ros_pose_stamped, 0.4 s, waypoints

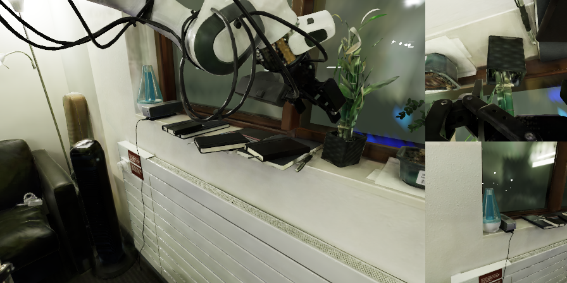R 712 -325 124, 59 -25 -77, 39 92 0, 88. Camera 189 -489 250, 69 64 -34, 68 -74 -2
pose: {position: {x: 0.7116, y: -0.3254, z: 0.1241}, orientation: {x: 0.187, y: 0.921, z: -0.068, w: 0.336}}
gripper: {position: 0.0876}

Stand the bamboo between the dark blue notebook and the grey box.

pose: {position: {x: 0.7777, y: -0.3660, z: 0.0315}, orientation: {x: 0.229, y: 0.912, z: -0.081, w: 0.332}}
